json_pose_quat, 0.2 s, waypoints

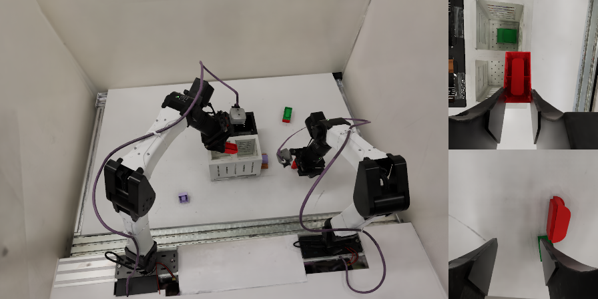R 254 -278 73, -3 26 -97, 99 12 0, 53. L 306 23 211, -3 -64 -77, -99 -6 10, 31. Camera -184 49 966, 53 -3 -85, -10 -100 -2
{"right": {"position": [0.254, -0.278, 0.073], "rotation": [0.098, -0.658, -0.742, -0.086], "gripper": 0.053}, "left": {"position": [0.306, 0.023, 0.211], "rotation": [0.266, 0.697, -0.631, 0.216], "gripper": 0.031}}

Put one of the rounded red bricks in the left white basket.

{"right": {"rotation": [0.098, -0.657, -0.742, -0.086], "gripper": 0.054}, "left": {"position": [0.318, 0.034, 0.201], "rotation": [0.268, 0.694, -0.645, 0.174], "gripper": 0.020}}
